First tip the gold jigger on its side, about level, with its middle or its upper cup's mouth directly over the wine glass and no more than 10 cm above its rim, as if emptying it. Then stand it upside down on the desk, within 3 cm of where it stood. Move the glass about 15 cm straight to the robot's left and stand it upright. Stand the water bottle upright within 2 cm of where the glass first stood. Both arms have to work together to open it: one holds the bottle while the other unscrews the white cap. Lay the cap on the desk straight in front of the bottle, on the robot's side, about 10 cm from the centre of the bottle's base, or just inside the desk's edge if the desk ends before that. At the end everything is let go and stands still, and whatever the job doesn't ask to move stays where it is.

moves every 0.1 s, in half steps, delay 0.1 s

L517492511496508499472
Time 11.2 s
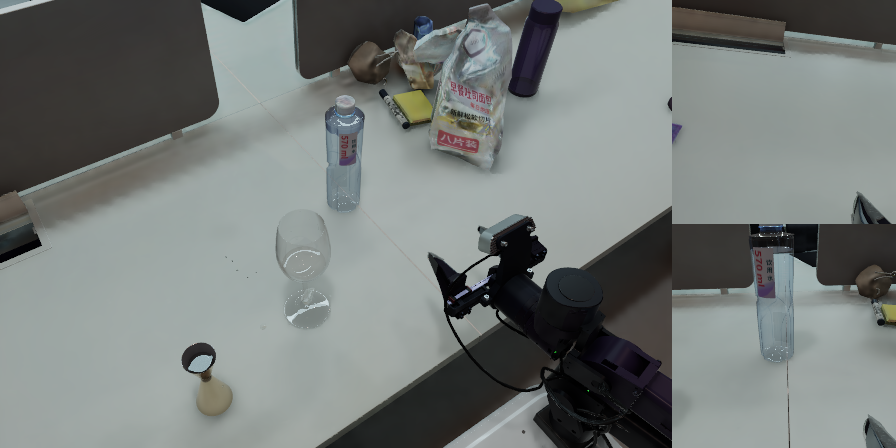C549 R543657377448509585586507551088 L420666300450518585584487553088

L533484520491518499472
L549476531489526502484
L559478538488530504500
L541486525492520504500
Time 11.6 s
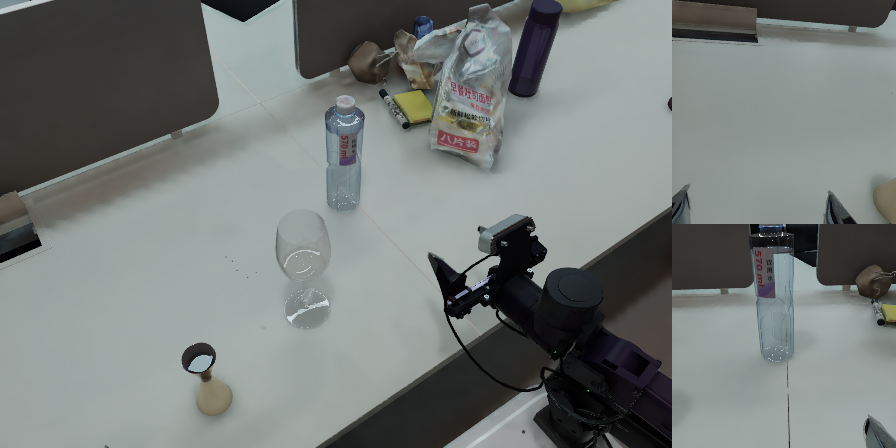C549 R543657377448509585586507551088 L430664306466526590592489538060

L539490524497520505500
L551494532496526507500
L547492530497524505500
L546490529499522504500
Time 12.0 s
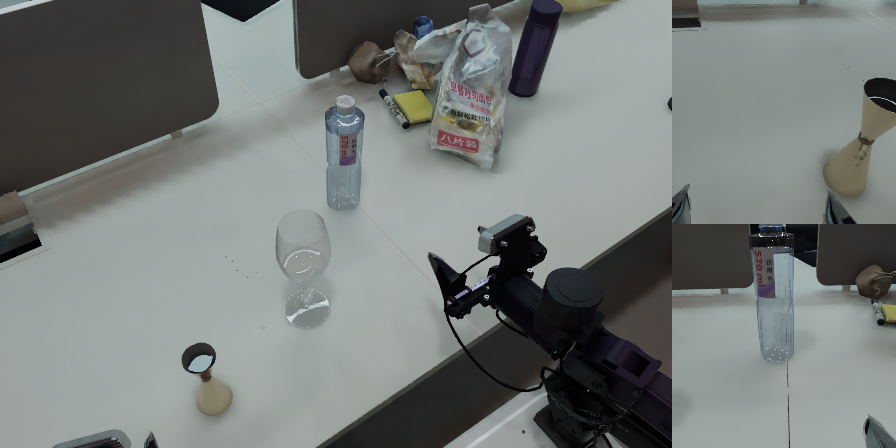C549 R543657377448509585586507551088 L439665311480531593597492524060

L547492527499522504500
L545494526501520506500
L531490521502516504500
L525490517502512504500
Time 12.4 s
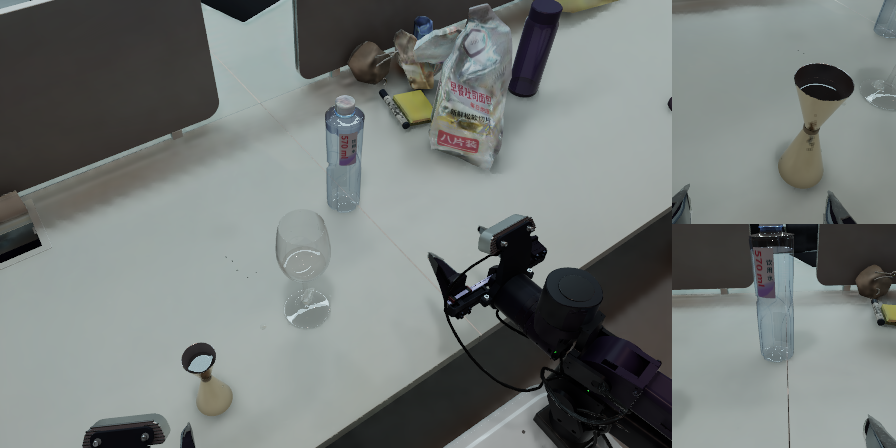C549 R543657377448509585586507551088 L448667315491533594599494511060

L523490516502512504500
L520490513502510504500
L517488511503508502500
L517488511503508502500
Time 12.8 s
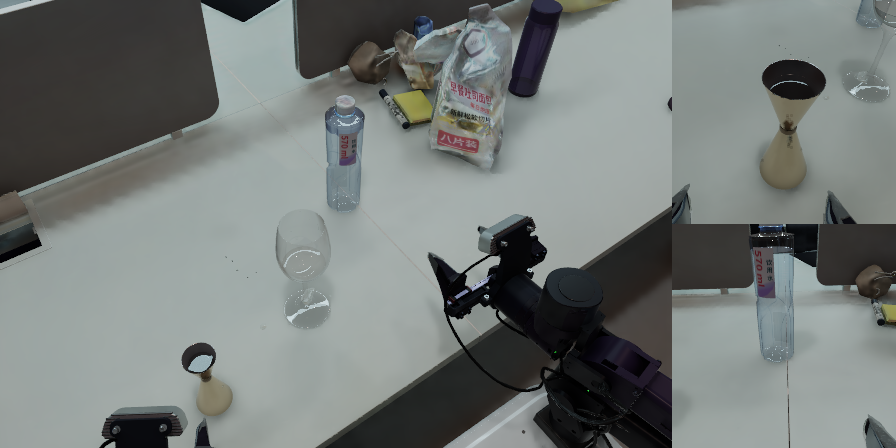C549 R543657377448509585586507551088 L452667317497535594600496505060

L515490510503506502500
L515490510503506502500
L512490511503506502500
L506488509
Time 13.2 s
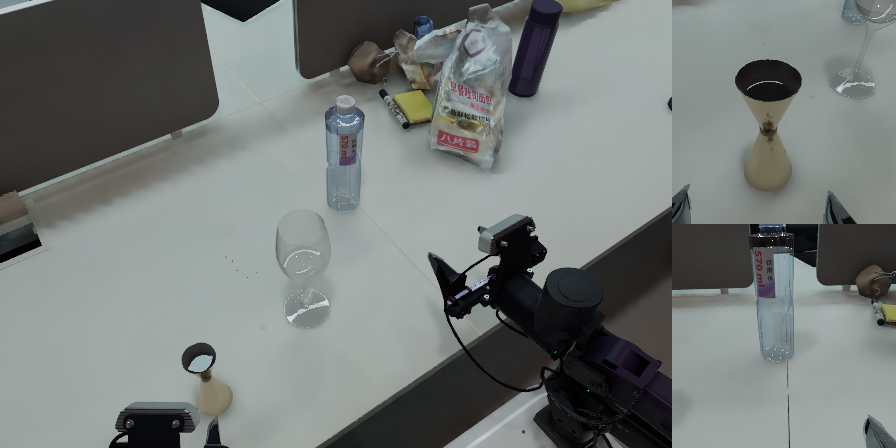C549 R543657377448509585586507551088 L455668318501536593600496501060

L503488507
L502488504
L501488503
L501490503
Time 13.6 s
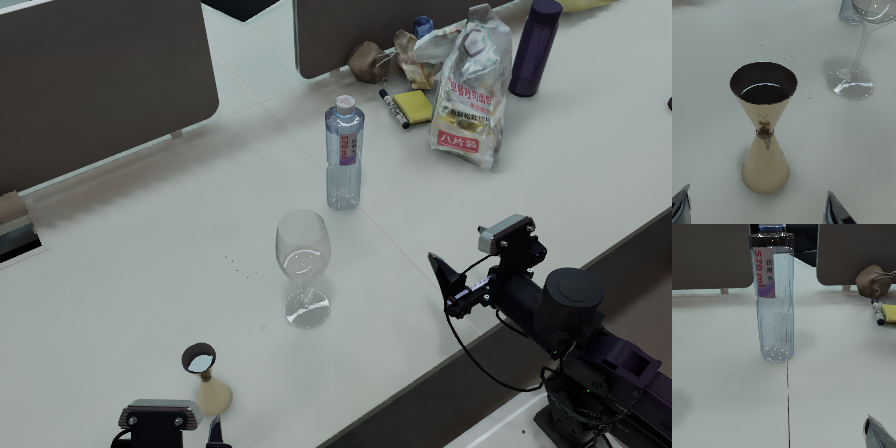C549 R543657377448509585586507551088 L455667319501535594600496500060

L501490503
L501492503
L501494503
hold
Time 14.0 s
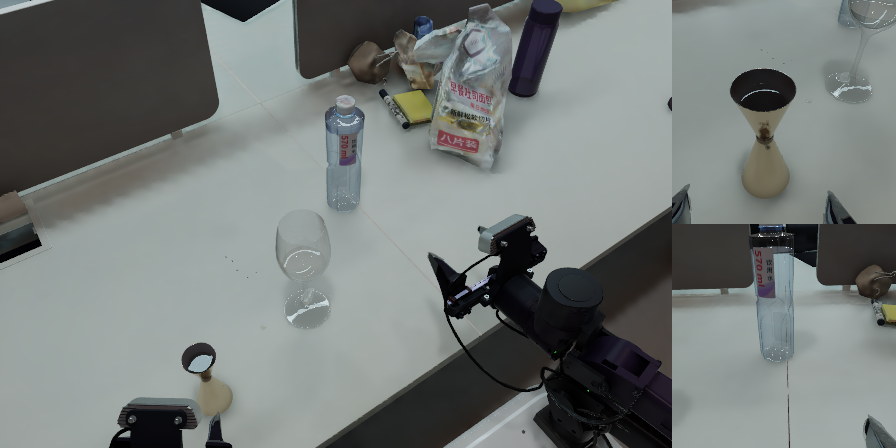C549 R543657377448509585586507551088 L455666319501534594600497500060

hold
hold
L501506513500500500481
L499516526500500500481
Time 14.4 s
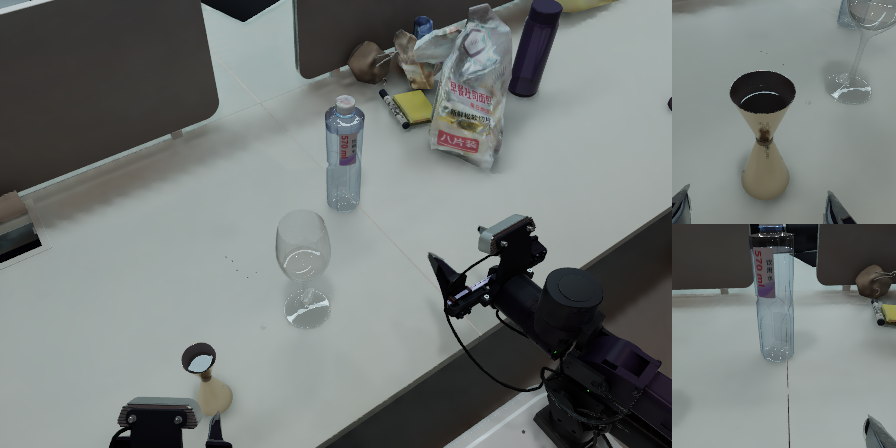C549 R543657377448509585586507551088 L455667320501534594600497500052

L498522542500500500490
L496522548
L498510532
L499502530507500500500
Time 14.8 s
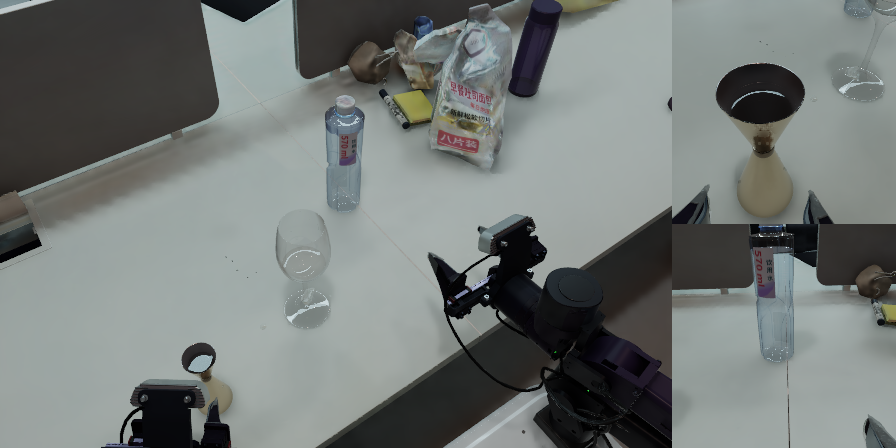C549 R543657377448509585586507551088 L455672327501536593600497500042

L499510533
L499514530
L498506525
L497504519
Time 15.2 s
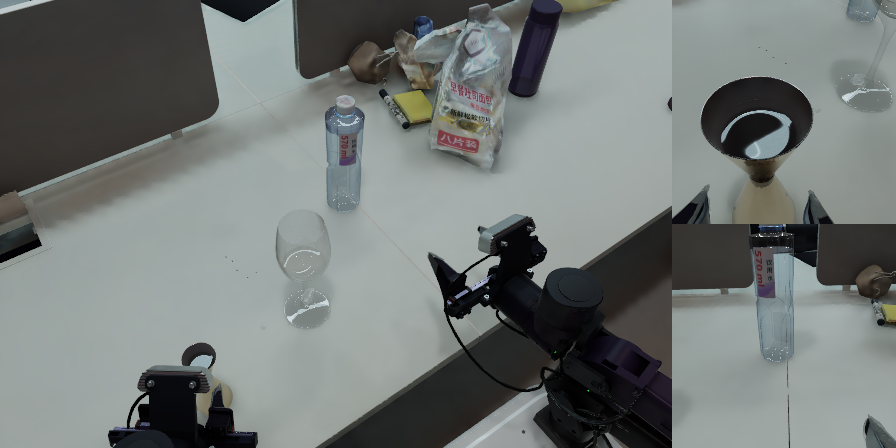C549 R543657377448509585586507551088 L455674333501535594600497500042

L499506516
L498508513
L499506512
L498506513
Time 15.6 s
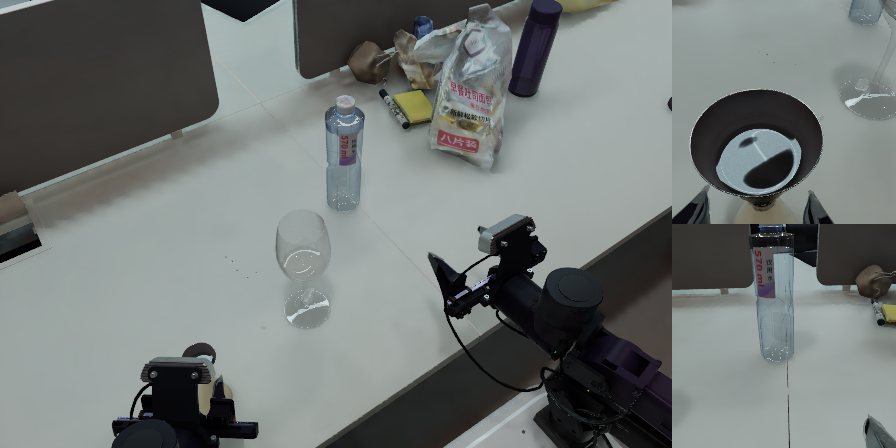C549 R543657377448509585586507551088 L455676336501534594600497500042

L498508513
L500506507
hold
hold
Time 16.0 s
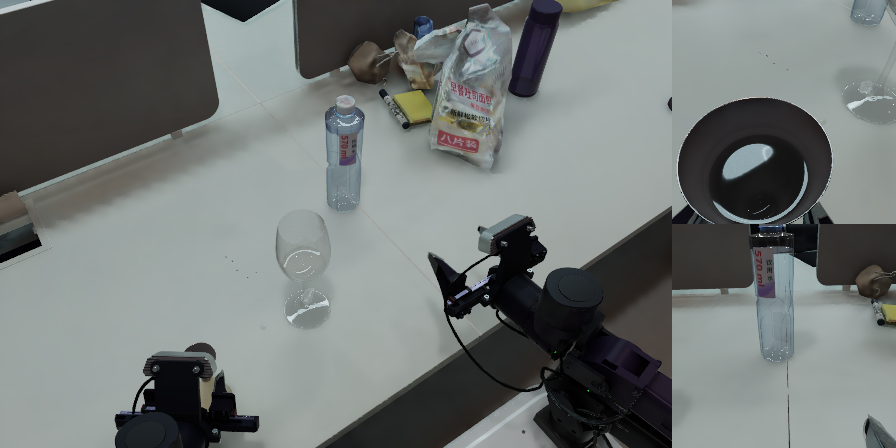C549 R543657377448509585586507551088 L455676338501534594600497500042

hold
hold
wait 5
L498502499500500500460
L498502499500500500460
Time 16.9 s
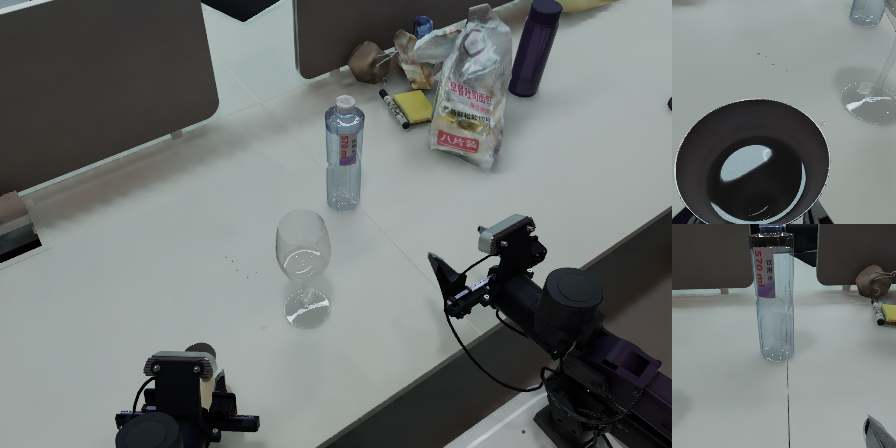C549 R543657377448509585586507551088 L455676338501534594600497500027

L498500499500500500473
L498500499500500500480
L500500500498500499480
L500500500500500500480
L503482502498500499490
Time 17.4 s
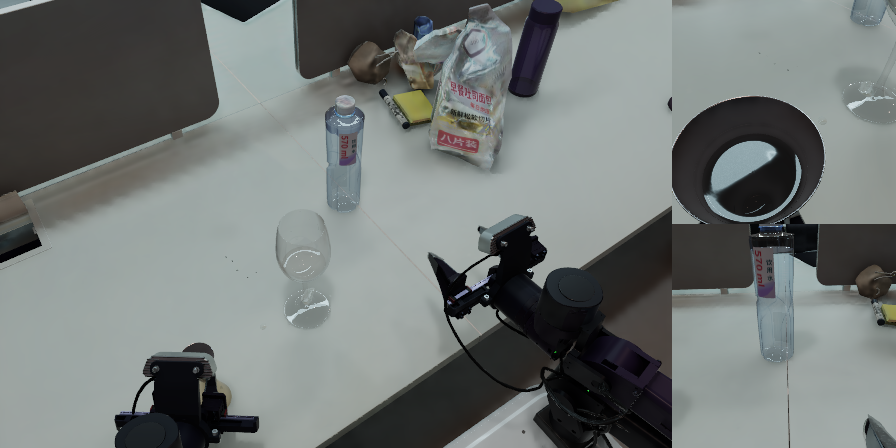C549 R543657377448509585586507551088 L455676337501534594600497500020

L505460506498500496490
L521440519492500490490
L533434527487500484490
L548438533478500475490
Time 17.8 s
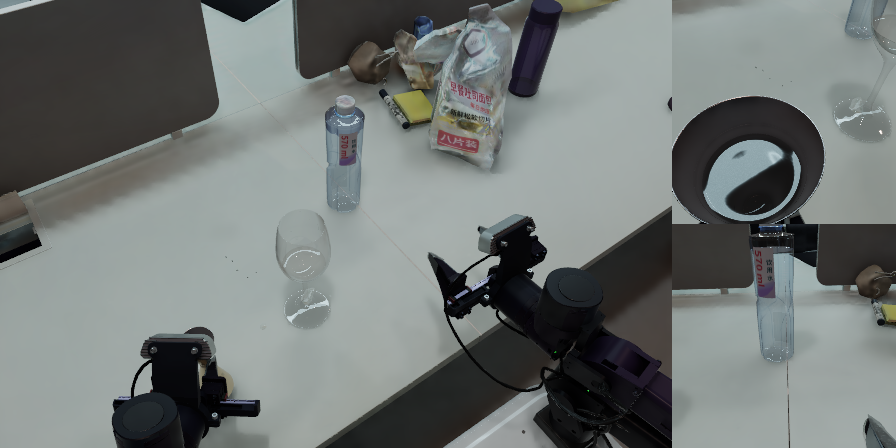C549 R543657377448509585586507551088 L458666341503537593600492499020

L557444537473500469490
L562446533469498467490
L561446527469498467490
L561444520469498467490
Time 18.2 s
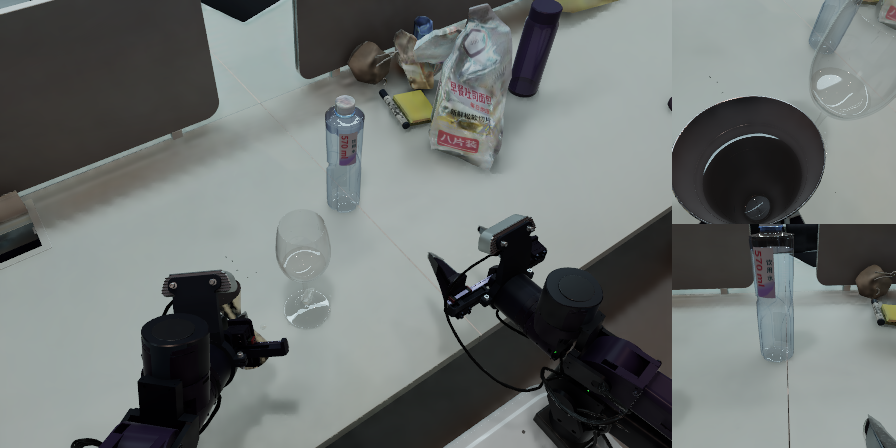C549 R543657377448509585586507551088 L470654349512550586596474501020

L564440517469498467490
L568438517468498469490
L568438517468496469490
L568444524468494469490
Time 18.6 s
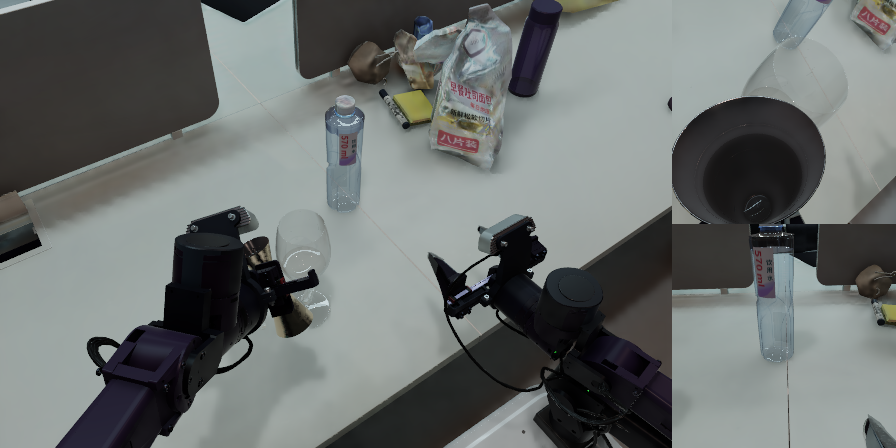C549 R543657377448509585586507551088 L482642354522561576589456510020

L566448530468494469490
L550466529474494475490
L533480522479496481490
L521488519484496484490
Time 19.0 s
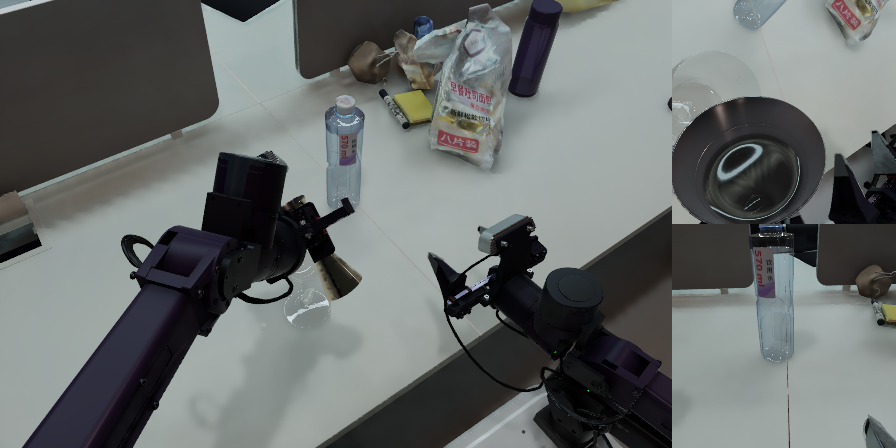C549 R543657377448509585586507551088 L493635360530569566581445520020

L516488516489498488490
L514488512492498490490
L510490510491498489490
L509490511489498488490
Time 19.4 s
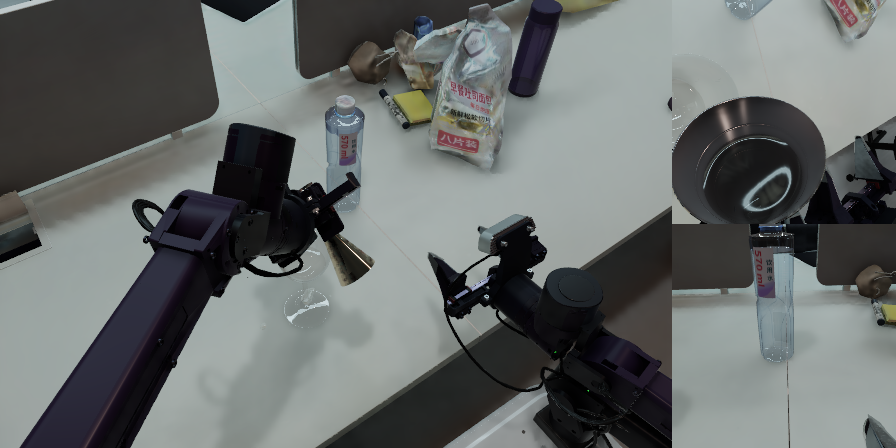C549 R543657377448509585586507551088 L496634363534570563577441525020

L508492510488498485490
L509492508488498485490
L508494506491498489490
L507494500484500482490
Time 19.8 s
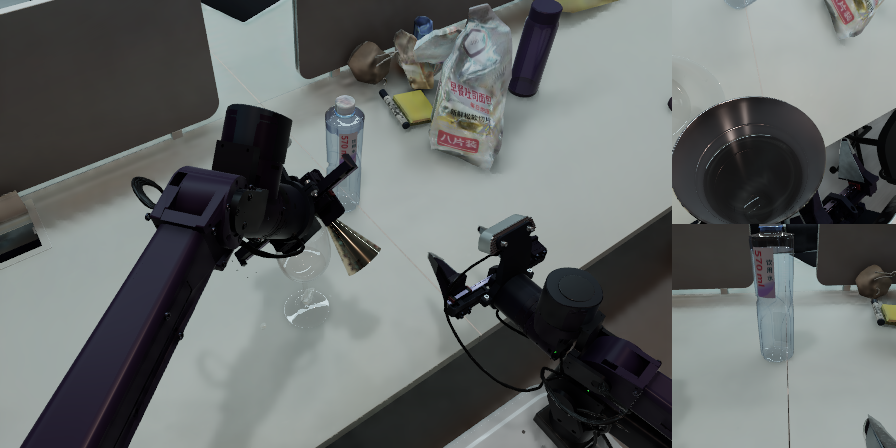C549 R543657377448509585586507551088 L497633366538572559572437530020

L505494496477500473490
L503496492472498466490
L507498490472498466490
L510496490470500465490
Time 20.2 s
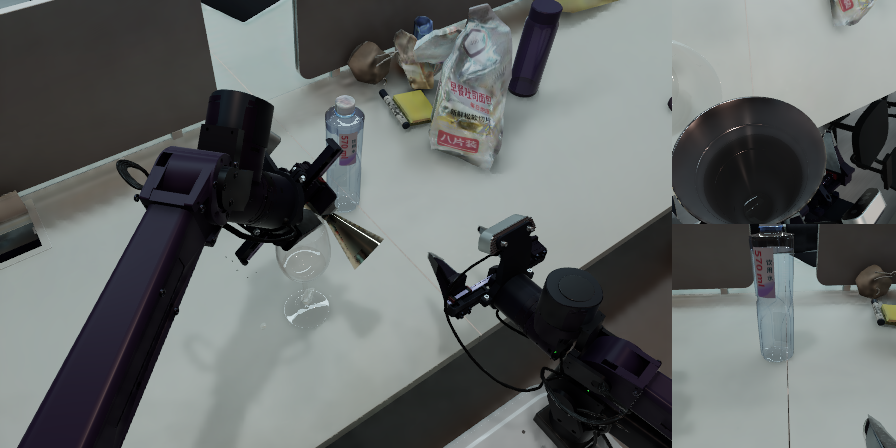C549 R543657377448509585586507551088 L497634366549572549559431541020

L510494490470500465490
L508494488470500465490
L511494488472500466490
L510492490474500468490
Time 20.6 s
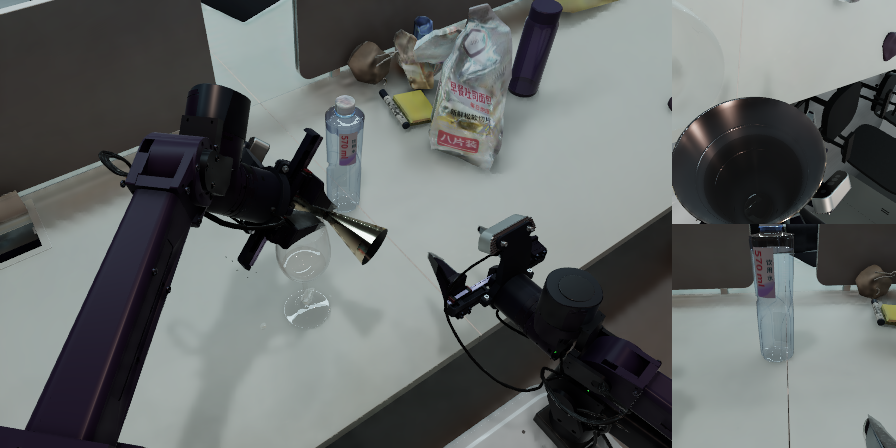C549 R543657377448509585586507551088 L498634365563568538544429555020

L510490490477500470490
L508492488485500480490
L508492491492502490490
L507492493496502495490
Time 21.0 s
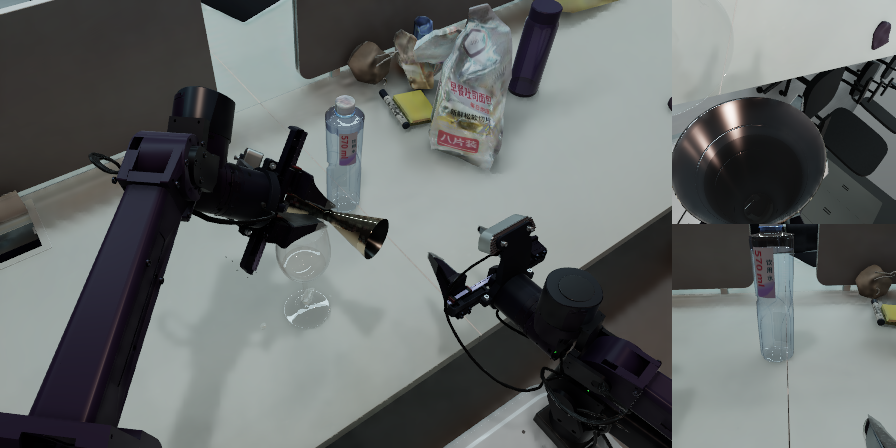C549 R543657377448509585586507551088 L499634365570564532536430562020

L507492493
L506492492
L507492493
L506494495
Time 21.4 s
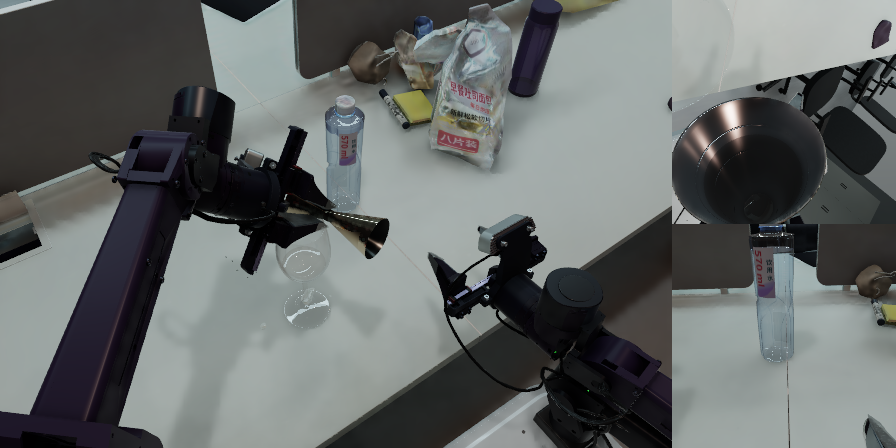C549 R543657377448509585586507551088 L499633364570564532535430562020

L502496497
hold
hold
hold
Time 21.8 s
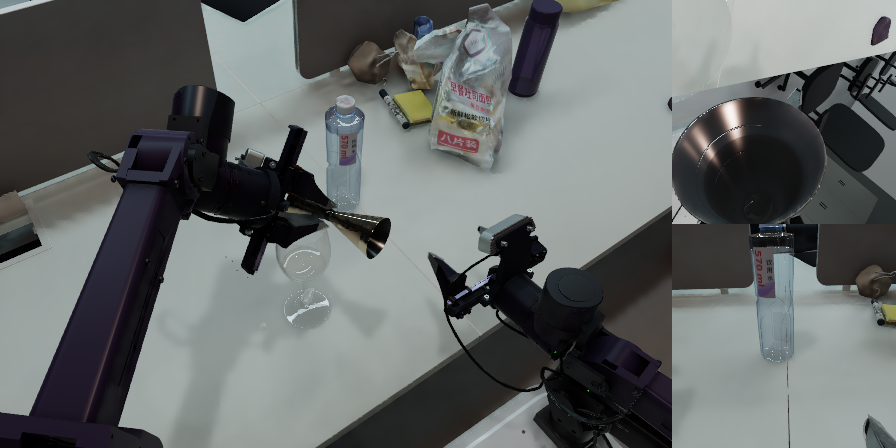C549 R543657377448509585586507551088 L499633364571563531535430563020

hold
L485500480500504507490
L469500460500510514490
L453504444501514520490
L444510440503516524490
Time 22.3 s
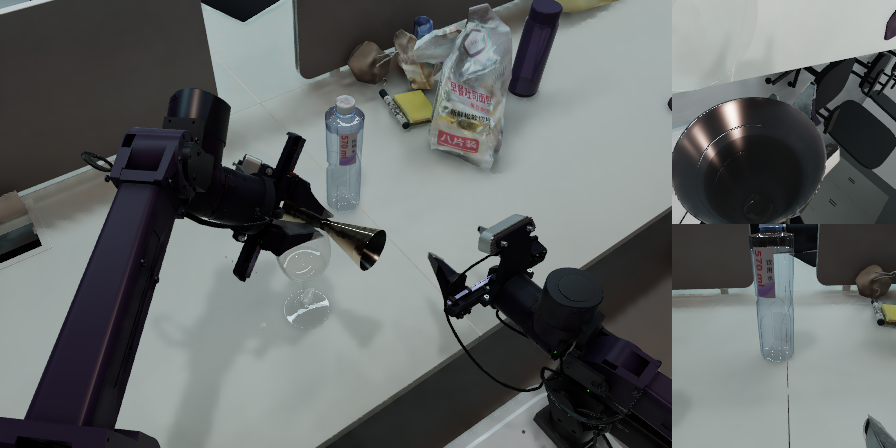C549 R543657377448509585586507551088 L495633358569567526542433561020

L451514447501516523490
L455532452499518523490
L455546452498520525490
L456546458498518525490
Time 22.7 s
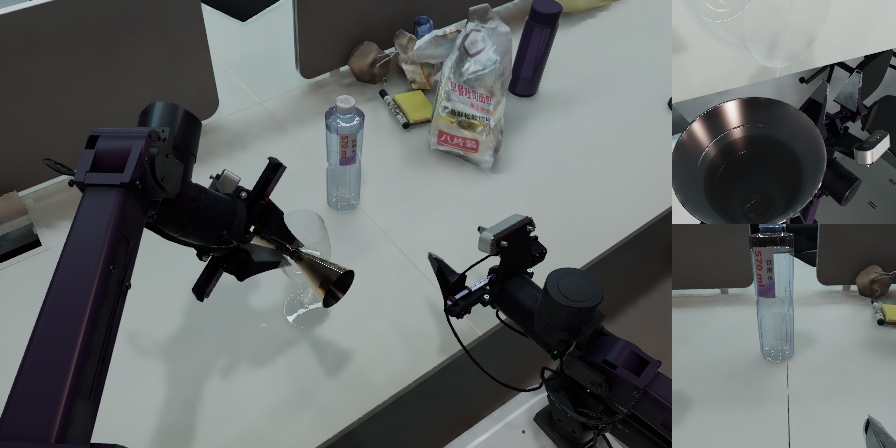C549 R543657377448509585586507551088 L486638349563576518556440557020

L460550463498520525490
L462558467498522525490
L466556472497520522490
L466558475496522524490
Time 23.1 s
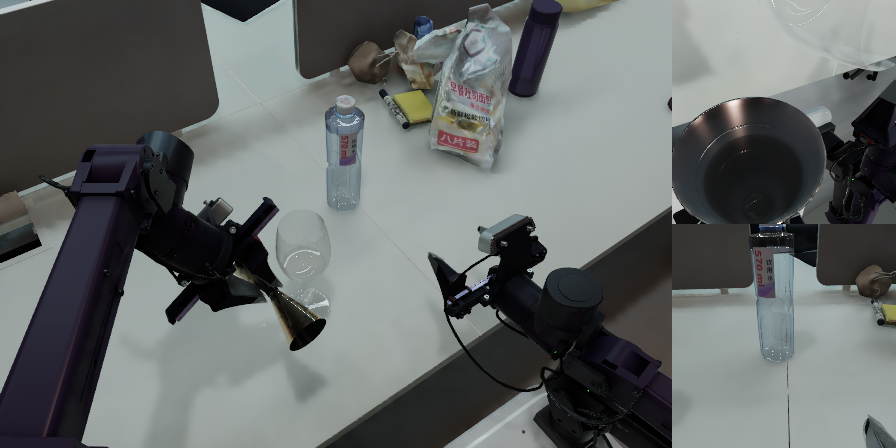C549 R543657377448509585586507551088 L480649343554584509570450551020

L465564474495524525490
L470558477494520523490
L466560479491522523490
L461566479490524525490
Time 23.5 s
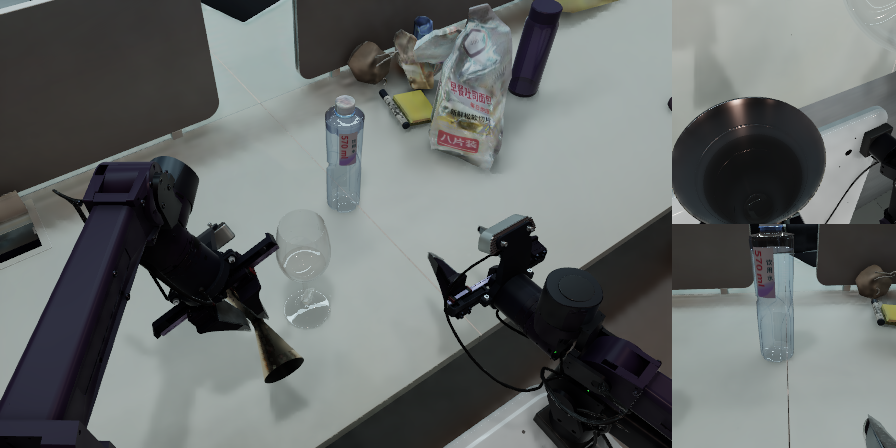C549 R543657377448509585586507551088 L475658340544590501582460542020

L466556479491520520490
L464556478490522522490
L460562477489526527490
L467550480490522522490
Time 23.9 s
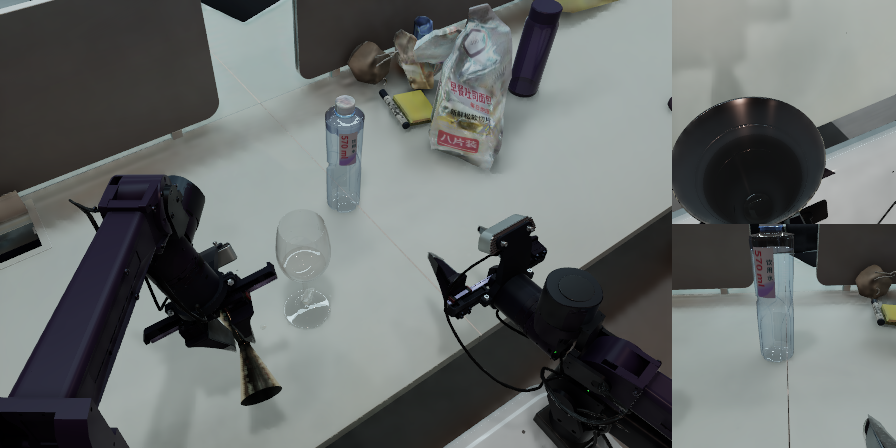C549 R543657377448509585586507551088 L468669336531594491591473532020

L466546482488522521490
L460552480486528524490
L452560475483532529490
L450556474480532530490
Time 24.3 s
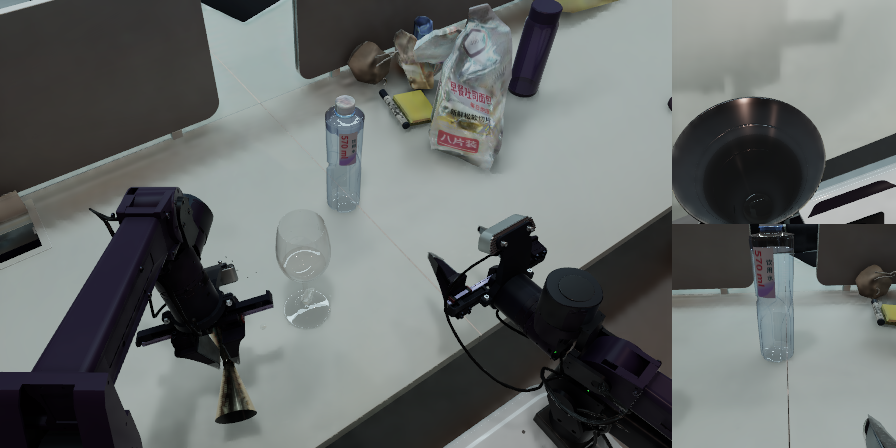C549 R543657377448509585586507551088 L462678335517597481597487519020

L457550478479528524490
L464546483479522520490
L471536485484518516490
L478528485487512513490
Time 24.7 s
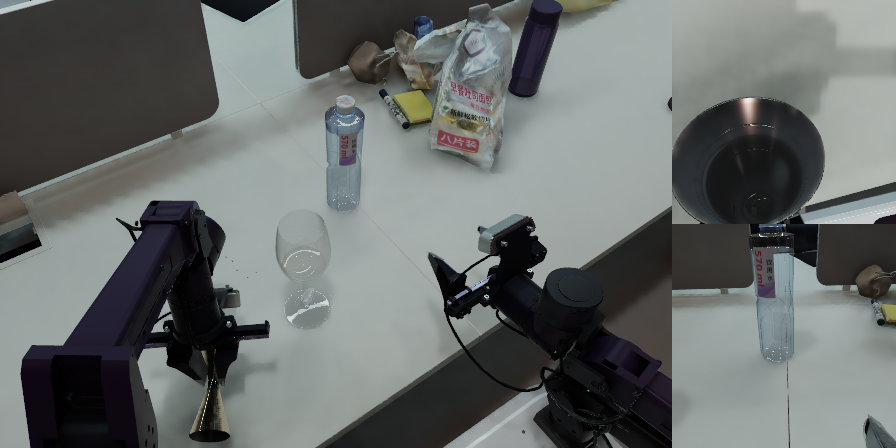C549 R543657377448509585586507551088 L456687333504595470600499507020

L485522487489508509490
L488520489490506508490
L490518490491506506490
L488516492492506504490
